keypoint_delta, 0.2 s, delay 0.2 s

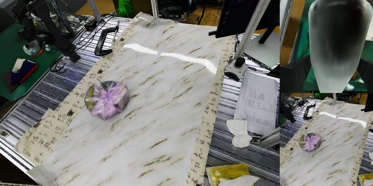R -860 584 864, -32 91 -25, -93 -26 25, 66. Camera 686, -15 83 53, 98 18 0

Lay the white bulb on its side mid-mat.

R581437504449499529486486550
